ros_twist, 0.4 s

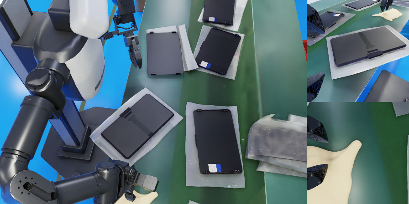R 292 -385 58, 18 -3 -98, -21 -98 -1, 46. L 204 193 162, 33 -62 -71, -38 60 -71, 80. Camera 404 -660 1242, -7 52 -85, 99 14 0

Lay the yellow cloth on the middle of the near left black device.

right_twist: {linear: {x: 0.003, y: 0.000, z: -0.015}, angular: {x: 0.00, y: 0.00, z: 0.00}}
right_gripper: {position: 0.046}
left_twist: {linear: {x: 0.006, y: 0.013, z: 0.011}, angular: {x: 0.00, y: -0.05, z: 0.01}}
left_gripper: {position: 0.080}
